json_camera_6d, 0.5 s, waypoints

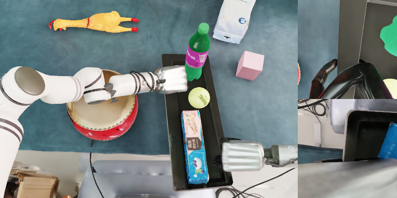R 223 169 822, -14 34 93, -98 8 -18, 18, tips -14 98 113, -31 115 139, -31 76 88, -43 82 70, -59 83 58. L 69 -38 925, -1 44 90, 99 -12 6, 37, tips 25 92 118, 47 124 139, 41 79 87, 54 83 72, 65 79 56. Camera 863, 0 -45 -89
{"right": {"position": [0.223, 0.169, 0.822], "rotation": [0.135, 0.938, -0.320, -0.981, 0.082, -0.175], "gripper": 0.018, "thumb": [-0.014, 0.098, 0.113], "index": [-0.031, 0.115, 0.139], "middle": [-0.031, 0.076, 0.088], "ring": [-0.043, 0.082, 0.070], "little": [-0.059, 0.083, 0.058]}, "left": {"position": [0.069, -0.038, 0.925], "rotation": [-0.132, -0.892, 0.432, 0.991, -0.115, 0.064], "gripper": 0.037, "thumb": [0.025, 0.092, 0.118], "index": [0.047, 0.124, 0.139], "middle": [0.041, 0.079, 0.087], "ring": [0.054, 0.083, 0.072], "little": [0.065, 0.079, 0.056]}}

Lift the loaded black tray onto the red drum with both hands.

{"right": {"position": [0.154, 0.121, 0.746], "rotation": [0.139, 0.938, -0.318, -0.980, 0.085, -0.177], "gripper": 0.009, "thumb": [-0.015, 0.097, 0.114], "index": [-0.031, 0.116, 0.139], "middle": [-0.031, 0.076, 0.088], "ring": [-0.043, 0.082, 0.070], "little": [-0.059, 0.083, 0.058]}, "left": {"position": [-0.001, -0.086, 0.849], "rotation": [-0.136, -0.892, 0.431, 0.991, -0.121, 0.062], "gripper": 0.027, "thumb": [0.025, 0.092, 0.119], "index": [0.047, 0.124, 0.139], "middle": [0.041, 0.079, 0.087], "ring": [0.054, 0.083, 0.072], "little": [0.065, 0.079, 0.056]}}
